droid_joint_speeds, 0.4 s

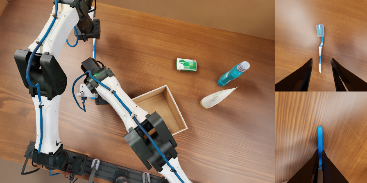R joints 54 141 116 -60 -7 -54, 284 159 16, -5 16 -99, 96 28 0, 9. L joints 2 144 134 -70 -3 -14, 525 282 66, 16 5 -99, 32 -95 0, 48. Camera 145 -21 763, 26 6 -96, 25 -97 0

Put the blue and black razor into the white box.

[0.00, 0.05, 0.21, -0.34, -0.01, -0.01, 1.00, 0.00, 0.01, -0.01, 0.01, 0.01, 0.01, 0.49]
